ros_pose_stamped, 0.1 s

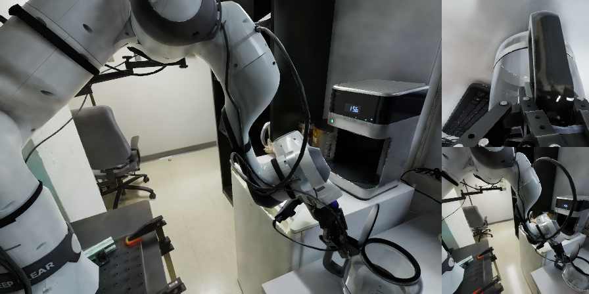R 649 -119 -2, 25 -47 -84, 87 49 -1, 31. Camera 216 -391 510, 32 85 -41, 92 -39 -8
pose: {position: {x: 0.6485, y: -0.1190, z: -0.0018}, orientation: {x: 0.482, y: 0.831, z: -0.147, w: 0.238}}
gripper: {position: 0.0308}

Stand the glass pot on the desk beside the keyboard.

pose: {position: {x: 0.6593, y: -0.1134, z: -0.0163}, orientation: {x: 0.481, y: 0.840, z: -0.121, w: 0.220}}
gripper: {position: 0.0001}
